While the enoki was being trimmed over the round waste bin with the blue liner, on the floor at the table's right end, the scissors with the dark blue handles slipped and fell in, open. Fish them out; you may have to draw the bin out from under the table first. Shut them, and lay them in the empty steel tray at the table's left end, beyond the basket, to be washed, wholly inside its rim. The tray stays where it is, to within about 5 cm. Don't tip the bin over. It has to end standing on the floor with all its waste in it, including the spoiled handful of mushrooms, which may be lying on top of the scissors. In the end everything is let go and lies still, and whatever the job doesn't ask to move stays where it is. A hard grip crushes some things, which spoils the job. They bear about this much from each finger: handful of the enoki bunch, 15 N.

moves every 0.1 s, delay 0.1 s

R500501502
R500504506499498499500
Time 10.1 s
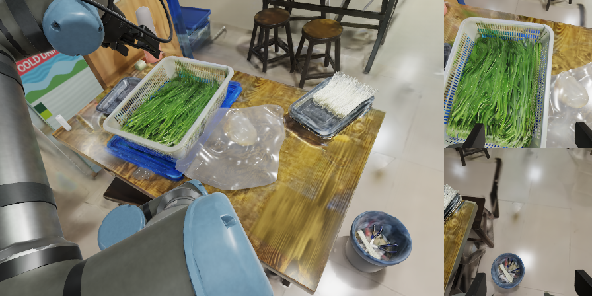C551 R646588334515587546594501467088 L438591398514587546595501470088

R499510513498495498500
R498517521496491497500
R498523528495489496500
R498529534494486495500
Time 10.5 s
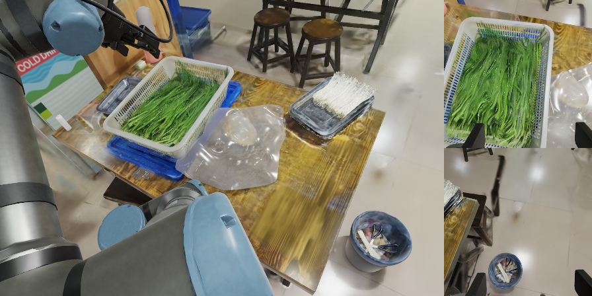C551 R646592339515588545596497474088 L438591398514587546595501470088

R498536538494484495500
R497543542493481495500
R497550543492479494500
R497556544492477494500
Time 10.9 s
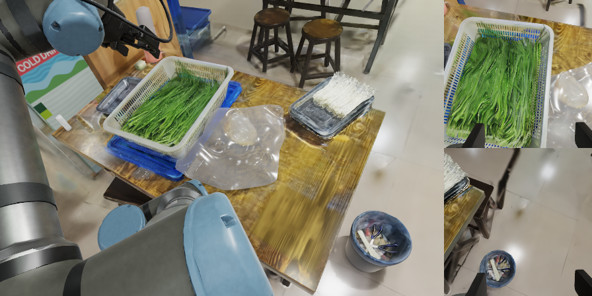C551 R645605353511591541599490495088 L438591398514587546595501470088

R496563543492476494500
R496570542491474494500
R496576539491473494500
R496582536491471494500
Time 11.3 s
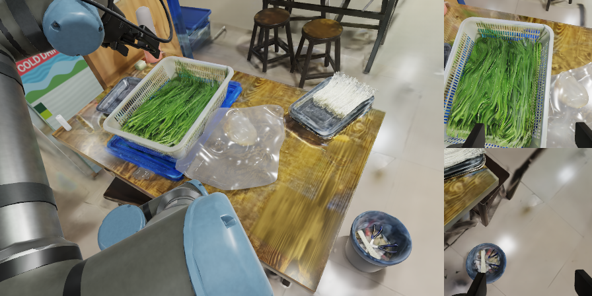C551 R643627368507594534595483526088 L438591398514587546595501470088

R496587530491471495500
R496591524491470496500
R496594518491469497500
R495596512492469498500
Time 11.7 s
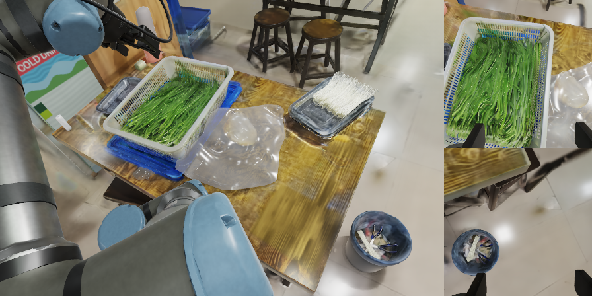C551 R642658379502597526578482561088 L438591398514587546595501470088

R495597504492469498500
R494596497493469499500
R495595490493469499500
R494592484494470500500
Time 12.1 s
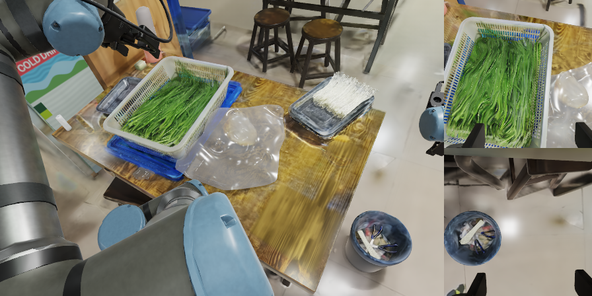C551 R640693381496599516548488587088 L438591398514587546595501470088

R494588479494472501500
R493583474495473502500
R494577471495474502500
R494571467496475503500
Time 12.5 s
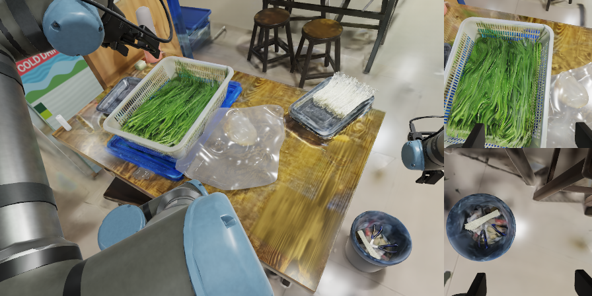C551 R637723374491599507514494599088 L438591398514587546595501470088

R494564467496477503500
R494558466497479503500
R494551468497481503500
R495544470498483503500
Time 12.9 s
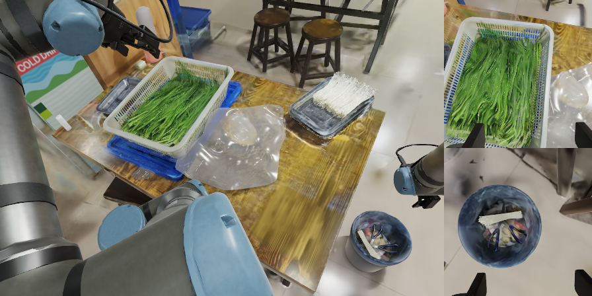C551 R635746362487599500486498599088 L438591398514587546595501470088

R496536473498486503500
R496528477499489502500
R497520483499492501500
R498512489499495501500
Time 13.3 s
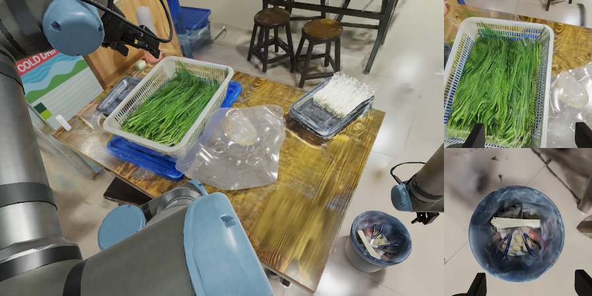C551 R634758354484599496469499595088 L438591398514587546595501470088

R499506495
R500502498
hold
hold
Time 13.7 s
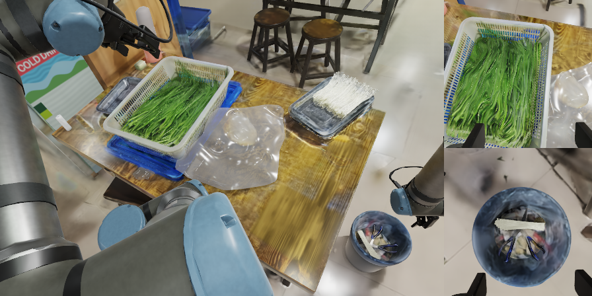C551 R633760352484598494466500594088 L438591398514587546595501470088

hold
R500507502
R499526507
R498554512
R497580513
R495599508
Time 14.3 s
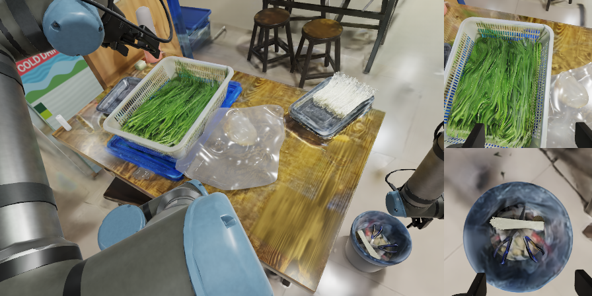C551 R633772355483598494466500594088 L438591398514587546595501470088

R494609499500501500500
R493611488
R494601480
R494581477
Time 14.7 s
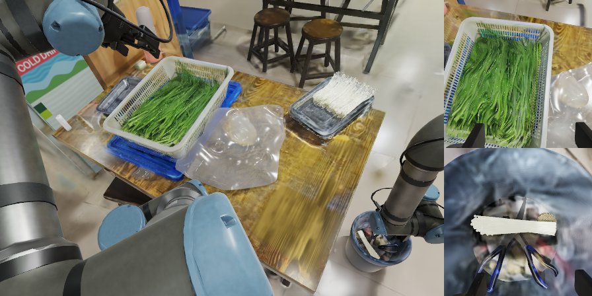C551 R631810354483598495467500594088 L438591398514587546595501470088

R496552482
R498524490
R499506497
hold
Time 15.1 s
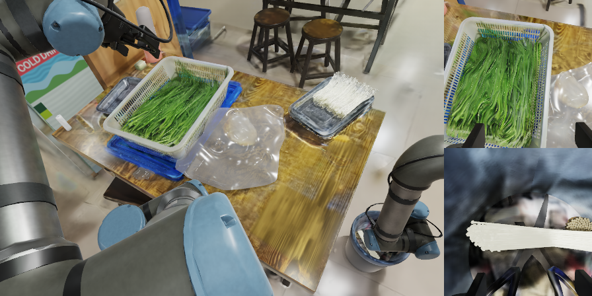C551 R630827349483598495467500594088 L438591398514587546595501470088

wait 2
R498503501
R497506502
R497509503
R497509502
R497508501
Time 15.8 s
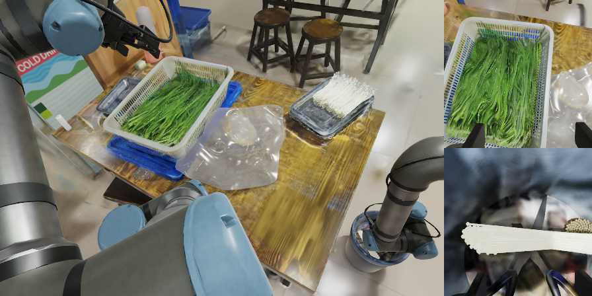C551 R630829350483598495467500594088 L438591398514587546595501470088

R497508499
R498508499
R498509499
R499506500
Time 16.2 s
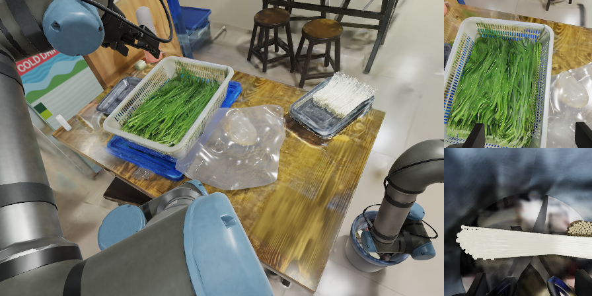C551 R629832350483598495467500594088 L438591398514587546595501470088

R499506499
R499505500
R499506499
R499505499
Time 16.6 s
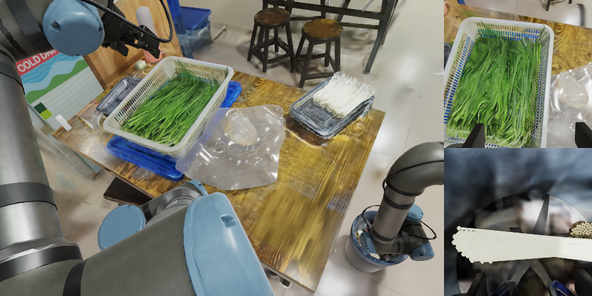C551 R628834350483598495467500594088 L438591398514587546595501470088

R499505499
R499505500
R499504500
R498502499500500500494
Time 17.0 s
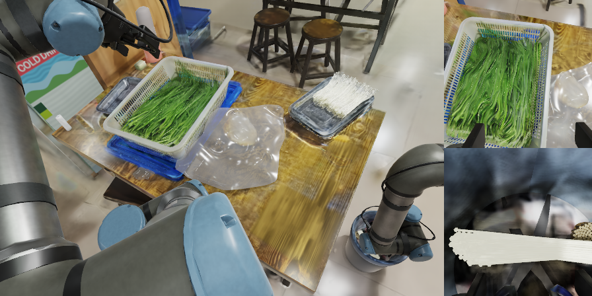C551 R628836349483598495467500594088 L438591398514587546595501470088

R497501499500500500494
R497500499500500500495
R498500498499500500495
R498500498499500500494
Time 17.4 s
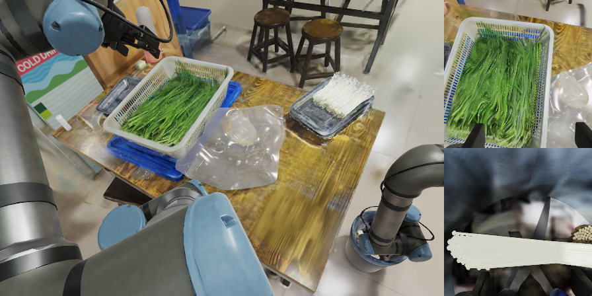C551 R627836349483598495467500594082 L438591398514587546595501470088

R497500499500500500494
R497499500
R497499499500500500494
R498500498500500500494
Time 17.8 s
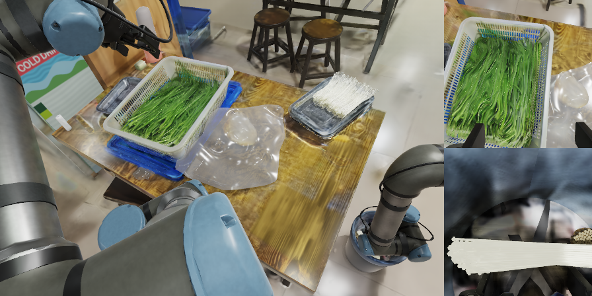C551 R627836349483598495467500594076 L438591398514587546595501470088

R498500499500500500495
R498500500500500500488
R499500499499500500488
R499500499500500500460
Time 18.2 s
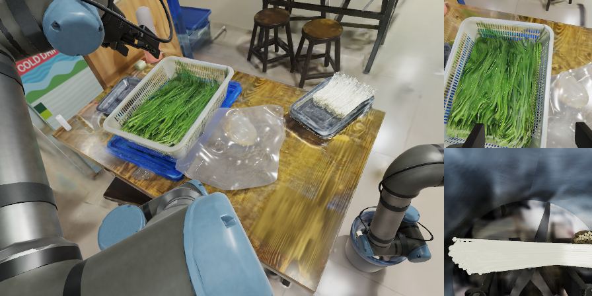C551 R626836349483598495467500594064 L438591398514587546595501470088

R500499500500500500460
R500499501500500500460
R500500499499500500460
R500500501500500500467
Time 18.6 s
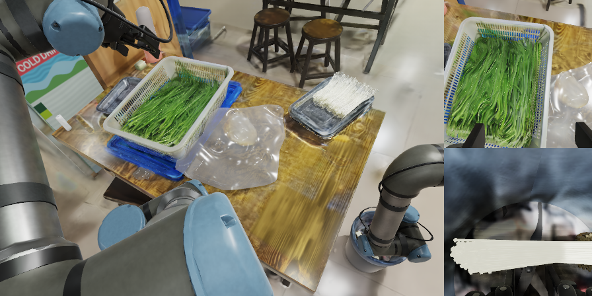C551 R626836348483598494467500594030 L438591398514587546595501470088

R500499502501500500473
R500499502501500500474
R500499501500500500474
R500500499500500500479
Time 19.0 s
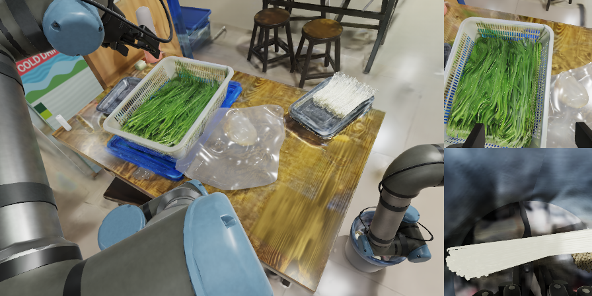C551 R626836349483598495467500594020 L438591398514587546595501470088

R500500500500500500481
R500500500500500500482
R500501499500500500483
hold
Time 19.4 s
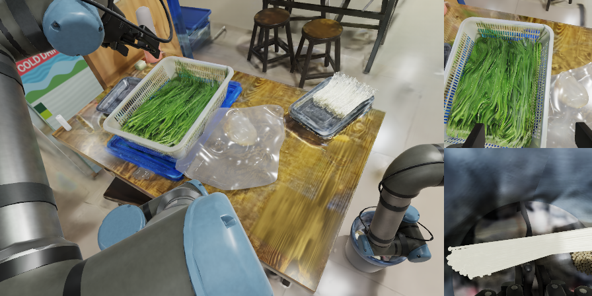C551 R626836349483598495467500594017 L438591398514587546595501470088

hold
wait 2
R500499500
R500498499
R500497499
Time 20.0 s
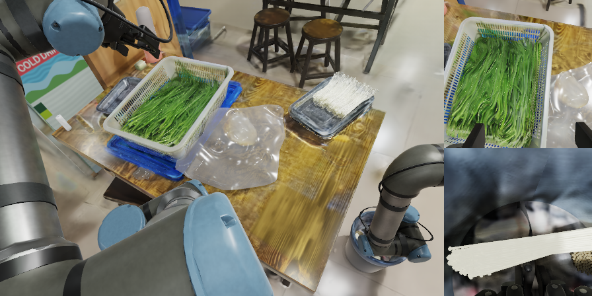C551 R626836349483598495467500594017 L438591398514587546595501470088

R500496501
R500497503
R500498503
R500499502
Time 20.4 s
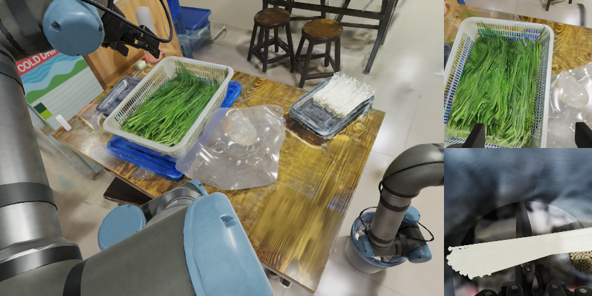C551 R626835348483598494467500594017 L438591398514587546595501470088

R500499502
R500499502
R500499502
R500499502
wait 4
R502494500503495496490
R503488501507490492490
R503484500511486489490
R501486500511486489490
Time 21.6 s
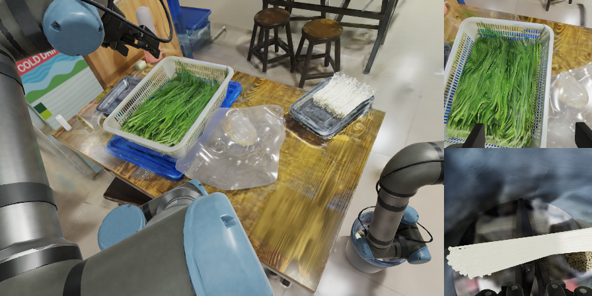C551 R626832349490599499460497592017 L438591398514587546595501470088

R501487499511485490490
R503489498511484491490
R505489498511484492490
R505489499511484493490
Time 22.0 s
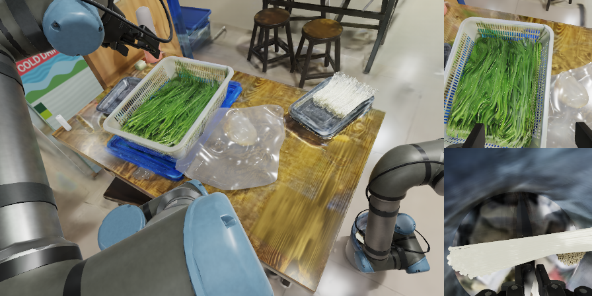C551 R627827350500599513443489581017 L438591398514587546595501470088

R504489500511485493490
R505489501512485494490
R506489502513485494490
R507488503513485494490
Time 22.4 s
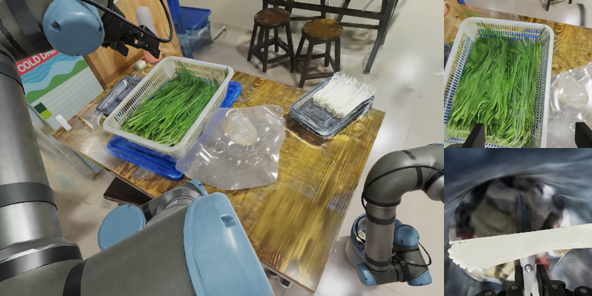C551 R628822352504596529428483567017 L438591398514587546595501470088

R510484507513487495490
R513479512512489496490
R517476516509494498490
R518475517506497498490
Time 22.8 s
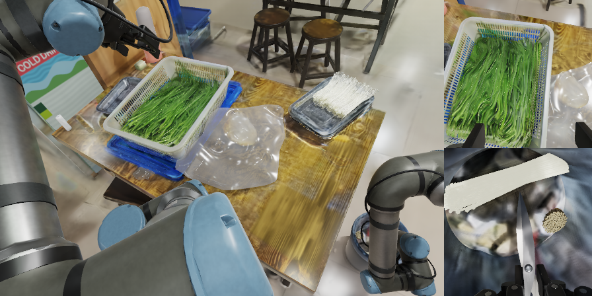C551 R632816356504589545417478551017 L438591398514587546595501470088

R517472518504500499490
R516470516503500499490
R509480509
R504491503
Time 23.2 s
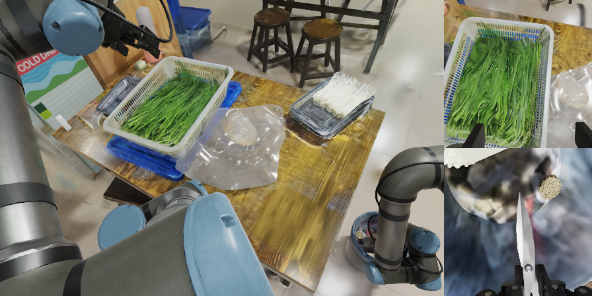C551 R637806362505587550416477549017 L438591398514587546595501470088

R500500498
R500501497
R500501498
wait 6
R501476499500502502490
R501451499500503503490
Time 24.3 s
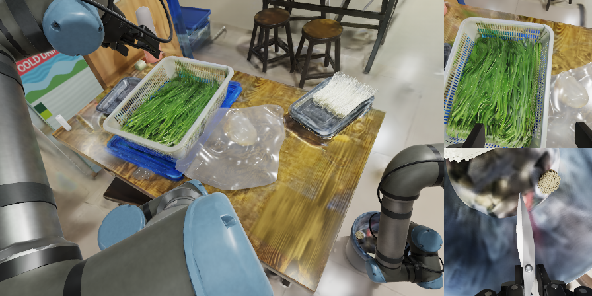C551 R638804362505587549416476549017 L438591398514587546595501470088

R501430500500506505490
R501430502501506505490
R500431500500509508490
R498431499500511509490
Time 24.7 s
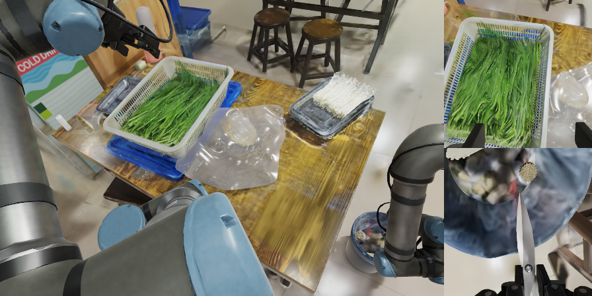C551 R638782361503587549421472555017 L438591398514587546595501470088

R495432497499515513490
R494434496499517514490
R493436495499518515490
R493438495499518514490
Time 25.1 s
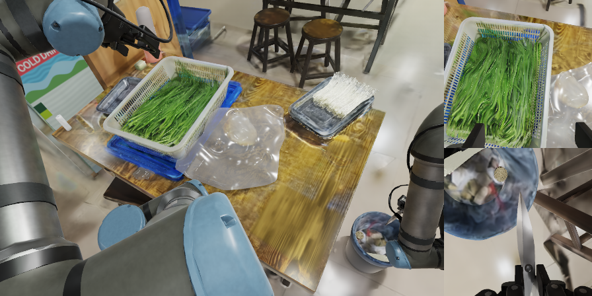C551 R636759360498588547438462568017 L438591398514587546595501470088

R493439495498519515490
R494439495498519515490
R494438495497519515490
R493438495497518514490
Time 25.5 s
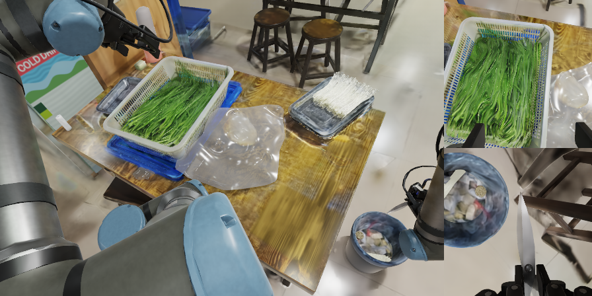C551 R634737357493589546463455581017 L438591398514587546595501470088

R491437496497518515490
R490438496497519514490
R487438497496519514490
R484437498496519514490
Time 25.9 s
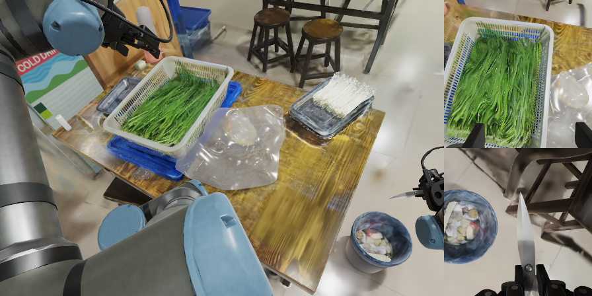C551 R631716355487589544491455589017 L438591398514587546595501470087

R478436501496518514490
R475436502496518514490
R470438504495517513490
R468439505495517513490
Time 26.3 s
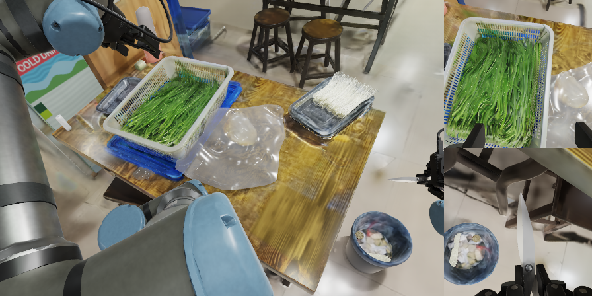C551 R623694355481589542519462590017 L438591398514587546595501470087

R463441508495517512490
R462442509496516512490
R458445511496515511490
R458446511495514511490
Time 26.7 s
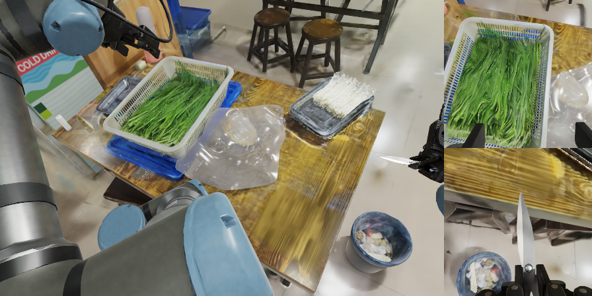C551 R610673357476588540543472586017 L438591398514587546595501470087

R455447512495514510490
R456448512495514510490
R455449512495514510490
R455449512495513510490
